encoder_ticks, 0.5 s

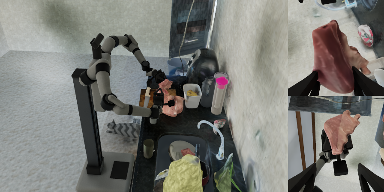R joints -41 56 -48 -89 116 58 -55, 429 -71 372, 6 98 20, 6 19 -98, 62. L joints -57 62 -76 -123 -46 13 11, 465 38 394, 72 -69 -13, 13 31 -94, 43. Camera 504 -1525 1339, -10 82 -56, 99 13 0
1582,2683,1501,1040,3364,2711,1427,62,1402,2757,1181,652,1529,2201,2171,43

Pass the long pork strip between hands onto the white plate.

1571,2641,1483,1043,3409,2696,1482,61,1406,2753,1180,652,1524,2200,2171,0
